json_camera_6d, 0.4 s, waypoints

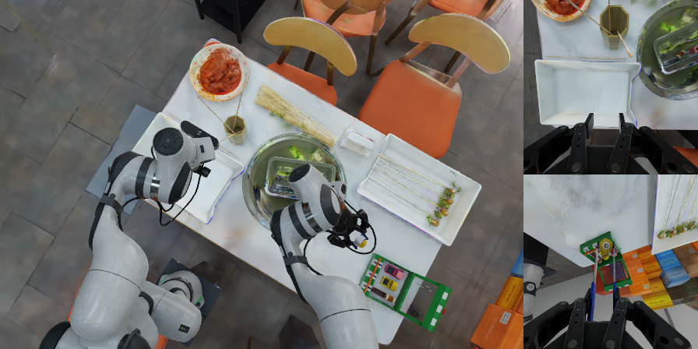R 302 205 1177, 59 60 55, 75 -65 -9, 40. L -215 -24 1213, 0 14 99, 86 51 -7, 45. Camera 1475, 0 -14 -99
{"right": {"position": [0.302, 0.205, 1.177], "rotation": [-0.301, -0.466, 0.832, 0.751, -0.654, -0.095], "gripper": 0.040}, "left": {"position": [-0.215, -0.024, 1.213], "rotation": [0.517, -0.847, 0.124, 0.856, 0.512, -0.071], "gripper": 0.045}}

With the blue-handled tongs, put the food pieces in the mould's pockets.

{"right": {"position": [0.341, 0.280, 1.192], "rotation": [-0.121, -0.073, 0.990, 0.549, -0.836, 0.006], "gripper": 0.039}, "left": {"position": [-0.215, -0.024, 1.213], "rotation": [0.517, -0.848, 0.119, 0.856, 0.512, -0.070], "gripper": 0.045}}
